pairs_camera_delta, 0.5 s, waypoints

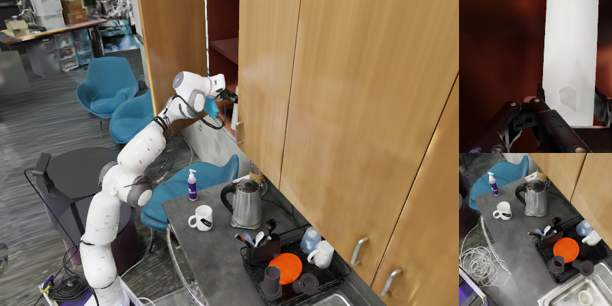R 53 -246 1516, 74 12 66, -54 -47 70, 51. Camera 1341, 0 -82 -57

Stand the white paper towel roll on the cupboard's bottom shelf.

position x=+4 y=-2 z=-6 rotation rx=+4.1 ry=+3.4 rz=-4.0 grip=-39
